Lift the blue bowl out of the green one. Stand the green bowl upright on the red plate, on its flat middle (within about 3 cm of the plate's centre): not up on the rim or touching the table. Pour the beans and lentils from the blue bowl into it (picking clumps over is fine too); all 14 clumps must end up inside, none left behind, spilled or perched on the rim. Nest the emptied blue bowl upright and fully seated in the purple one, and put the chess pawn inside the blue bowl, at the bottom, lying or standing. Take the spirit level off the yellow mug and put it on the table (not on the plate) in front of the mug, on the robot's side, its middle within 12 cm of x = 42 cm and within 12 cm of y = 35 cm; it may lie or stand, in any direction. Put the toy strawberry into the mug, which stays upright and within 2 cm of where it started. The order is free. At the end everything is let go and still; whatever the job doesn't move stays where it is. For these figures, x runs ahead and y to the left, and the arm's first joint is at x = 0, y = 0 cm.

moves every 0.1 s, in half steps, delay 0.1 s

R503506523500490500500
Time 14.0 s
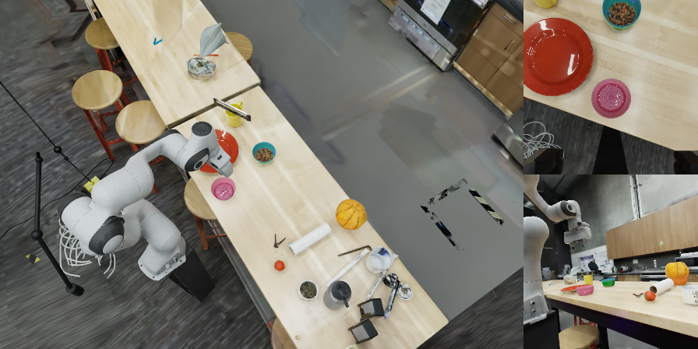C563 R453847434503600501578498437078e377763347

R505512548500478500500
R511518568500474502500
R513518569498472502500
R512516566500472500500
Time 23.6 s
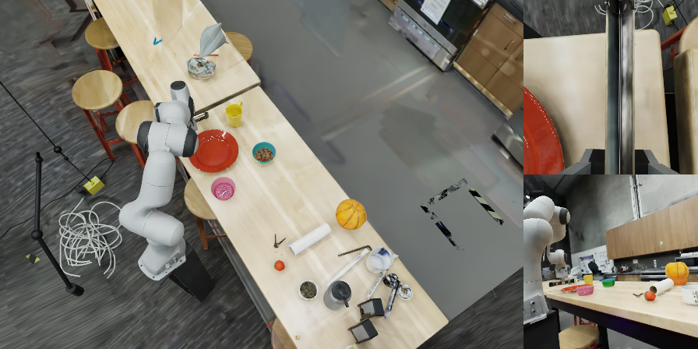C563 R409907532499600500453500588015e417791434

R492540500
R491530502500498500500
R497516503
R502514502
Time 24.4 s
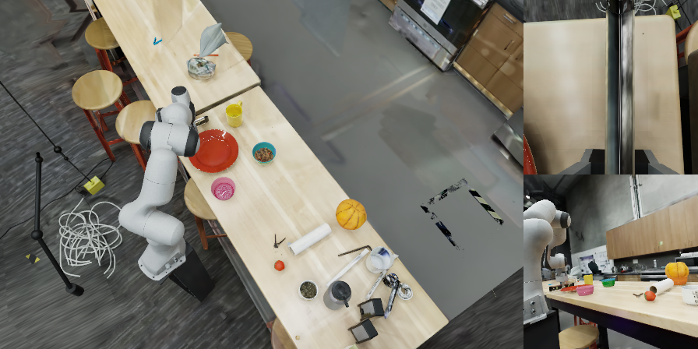C563 R408916532499600499451500587015e418795437

R499516504502498498500
R499510504
hold
hold
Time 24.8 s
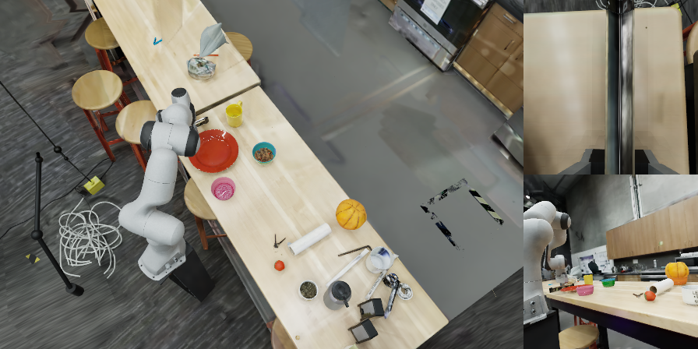C563 R408918532500600500450500587015e418797438

hold
R500498500500500500525
R500498500500500500525
R500500500500500500515
hold
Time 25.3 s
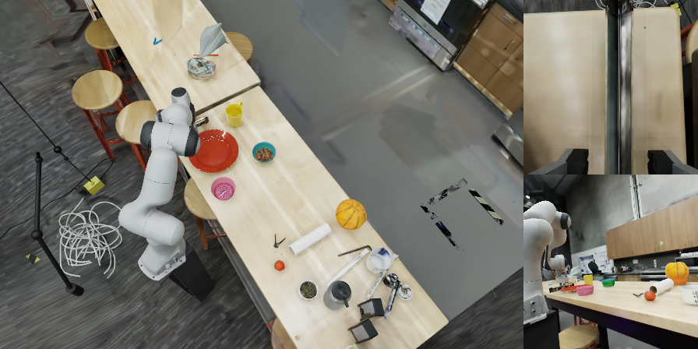C563 R408918532500600500450500587042e418796438

hold
hold
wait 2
R500476500
R500450500
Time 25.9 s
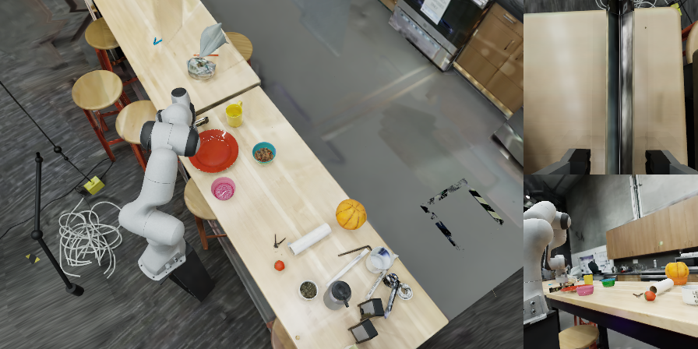C563 R407917532500600500450499587039e418795437

R515438489498508500500
R530448476496514499500
R548470468494520499500
R555478467495524497500
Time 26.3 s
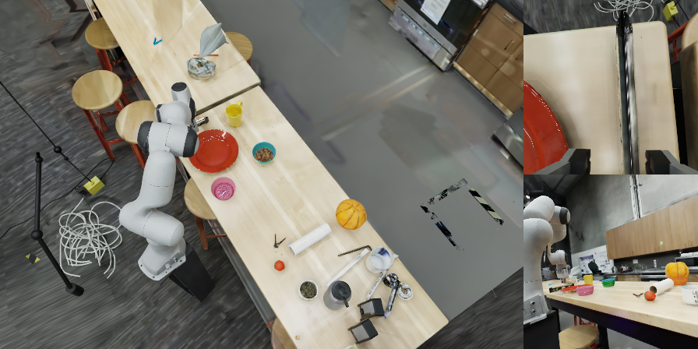C563 R414907529501600498459502591039e418789432

R557480468495524497500
R555482467495524497500
R557484466495524497500
R557484468495524497500
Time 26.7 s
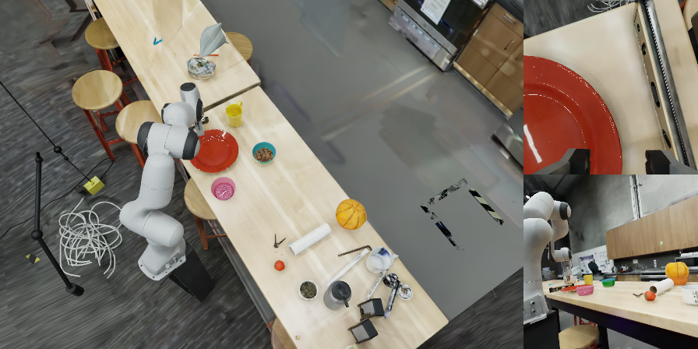C563 R426903522503600493477507597039e420784428

R557486468495526497500
R558486470493526496500
R560486473493526496500
R557486474494526499500
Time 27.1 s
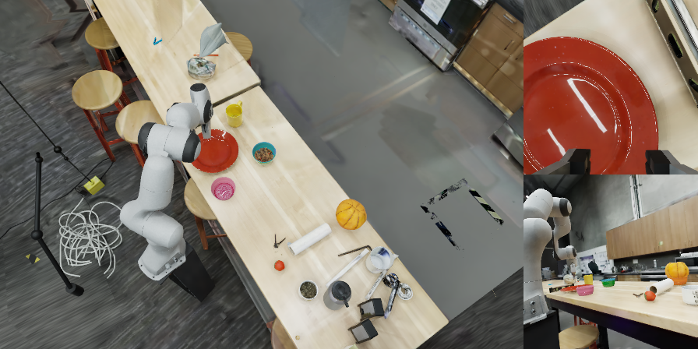C563 R439901516505599488497513599039e422782425

R559488475494526499500
R560490473495526497500
R561490477495524497500
R559488476495524497500
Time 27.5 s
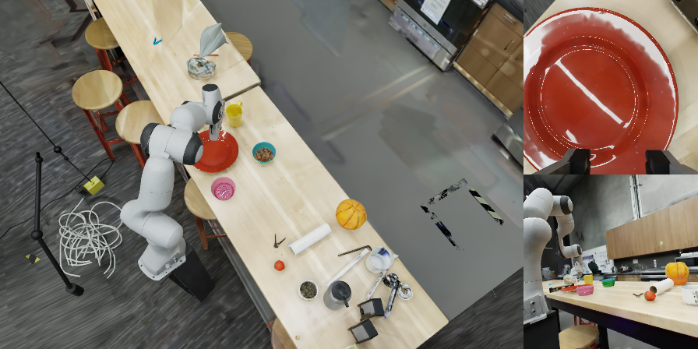C563 R452899510504598483517516597039e425781423

R561488477493526496500
R562490479495526497500
R561492483495526497500
R564496482494526499500
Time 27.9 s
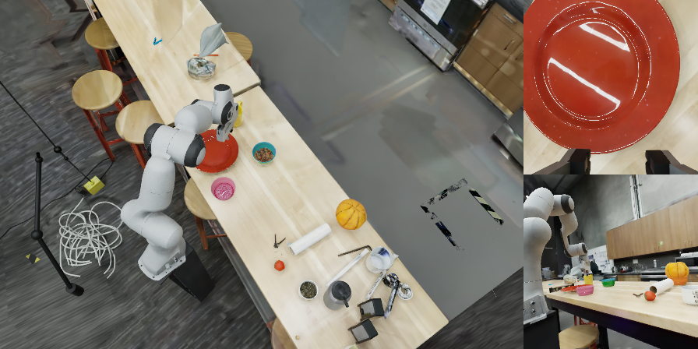C563 R466897505504597478537519591039e427782423

R561496483494526499500
R561494485495526497500
R563494486493526496500
R563496486494526499500
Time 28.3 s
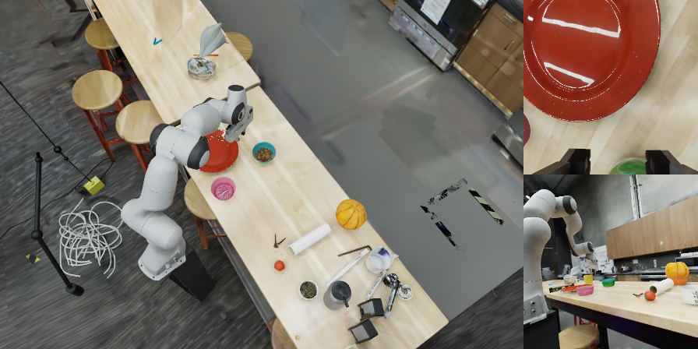C563 R480896501502596472555522581039e432785423

R564498488494526499500
R564498488495526497500
R564500490495526497500
R564500490495526497500
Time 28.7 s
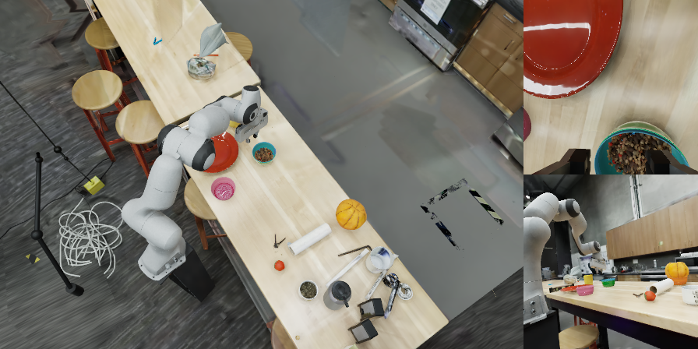C563 R494895498498595468571524567039e436791425

R566502490494526499500
R563502494494524499500
R535500500496514499500
R529502500498512500500
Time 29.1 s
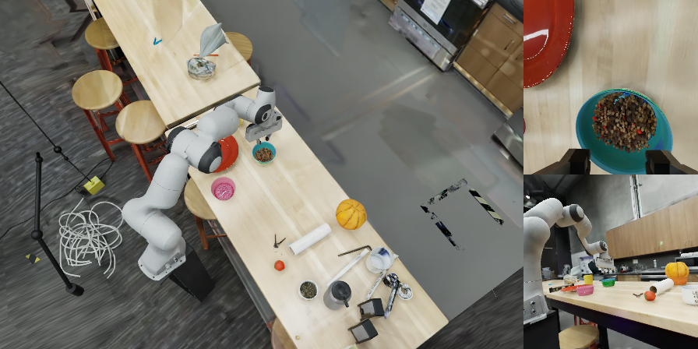C563 R506896495495594465581525553039e442798427

R529500498498514498500
R540504495496514499500
R529504498498510502500
R518502504498506500500
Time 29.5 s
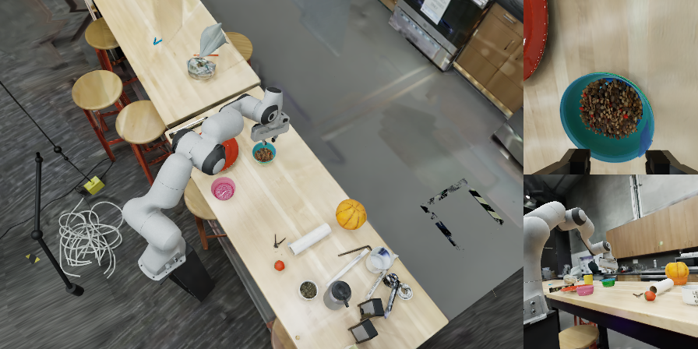C563 R513897494492593463586525545039e444803428

R516500504500506498500
R515502499500506500500
R515502499500506502500
R514500501498506500500
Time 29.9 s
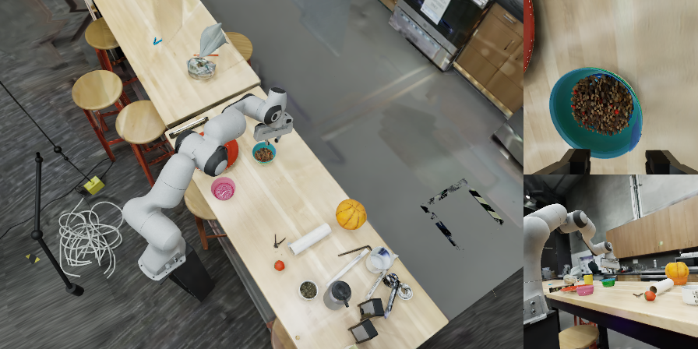C563 R516897494492593463588524540039e446807429

R514500503498506500500
R512502501
R508502500500502500500
hold
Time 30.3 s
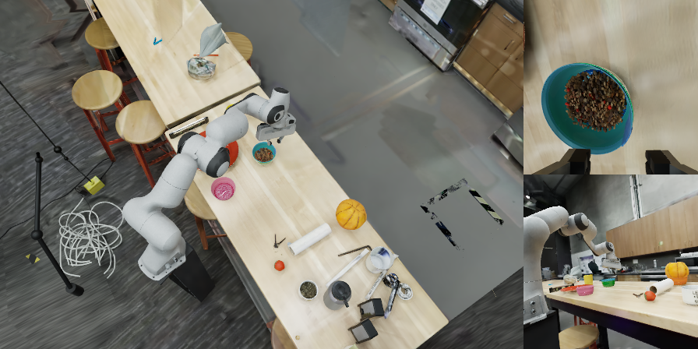C563 R519898493491592462589524538039e447810429

R497498503
R497498503
hold
hold
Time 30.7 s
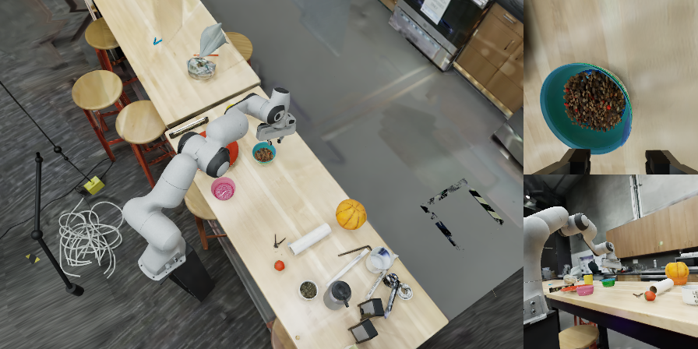C563 R518898494491592462589524538039e447810429

hold
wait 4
R499518504500494500495
R498538508500486500495
R501548506500486500491
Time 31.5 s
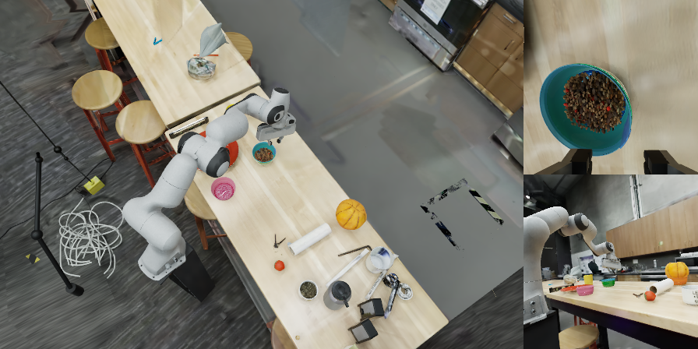C563 R518901495493592462587524542030e447811430

R501540504500492500495
R503524503500496500495
R503518503
R502520502
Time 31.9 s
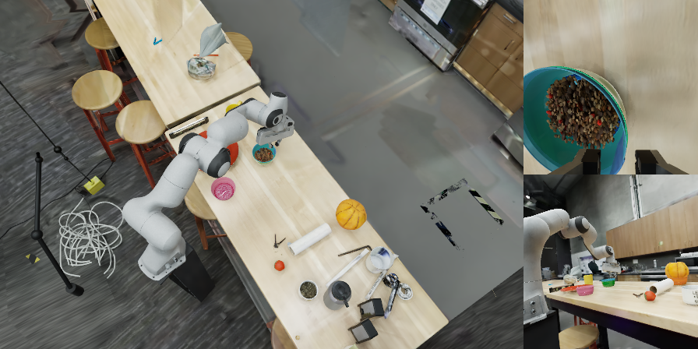C563 R518907495494592462585525546024e448814431

R502516502
R502514502500498500500
R502514502
R502516500
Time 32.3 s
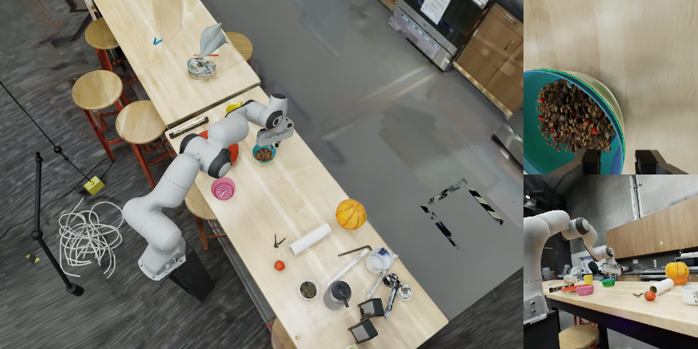C563 R518911495494592462585525547024e448816431

R502516500
R502508500
hold
hold
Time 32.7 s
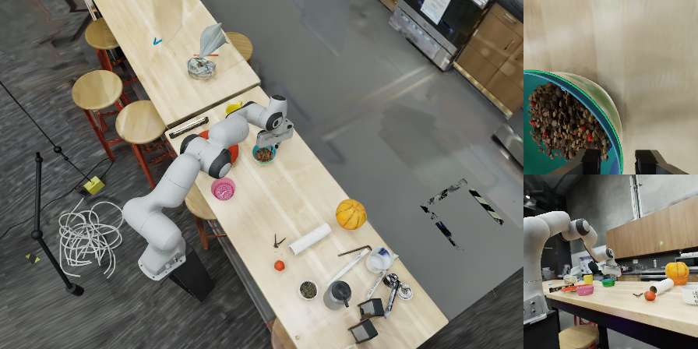C563 R518912495494592462585525547024e448817432

hold
hold
R502500502500500500476
R502500500500500500476
R500500500500500500491
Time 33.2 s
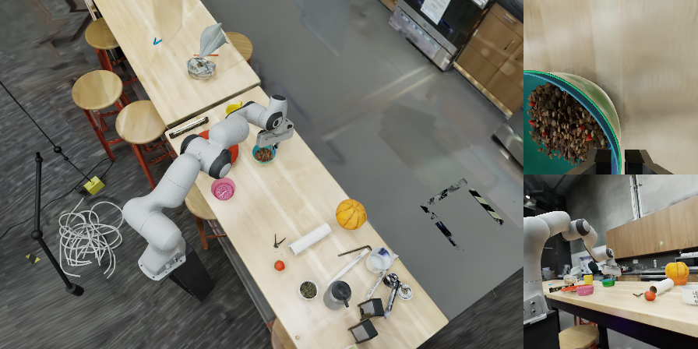C563 R518912495494592462585524547002e448817432

hold
hold
hold
R498476500
R494452501
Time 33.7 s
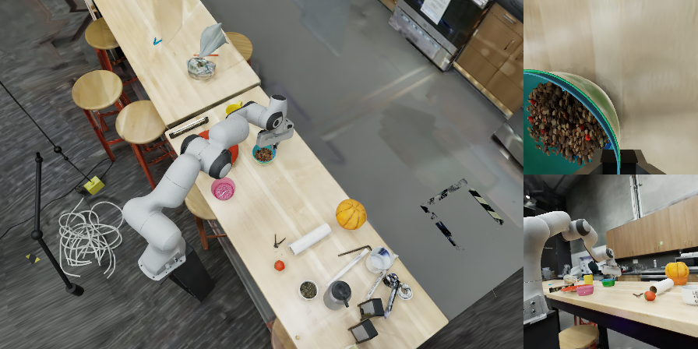C563 R518912495494592462585524547002e448815431

R469450503
R442468503500504500498
R427492504
R431492505
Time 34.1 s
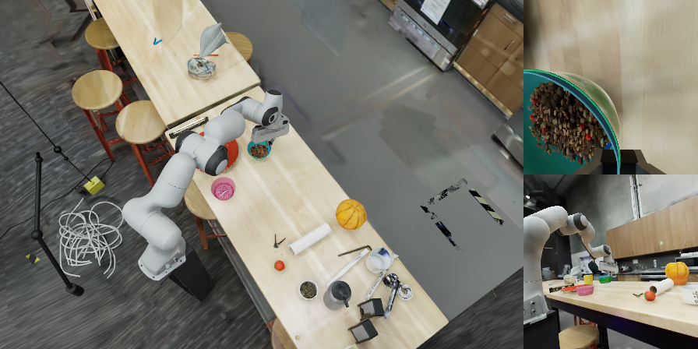C563 R508904496494592462586525545002e444807430

R436488504500504500498
R434490503
R433494507502504500498
R433494507
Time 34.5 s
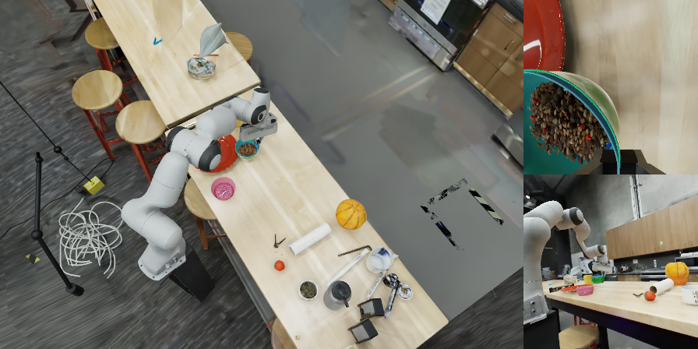C563 R494903498493592462587525543002e438798430

R434494503502504500498
R434494503
R433496505500504500498
R433498505
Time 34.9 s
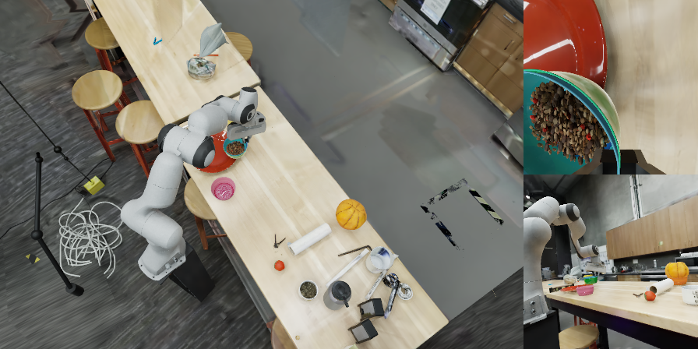C563 R479902499492592462588525541002e433792429

R433498505502504500498
R433500505
R435500506502504500498
R437502506500504498498
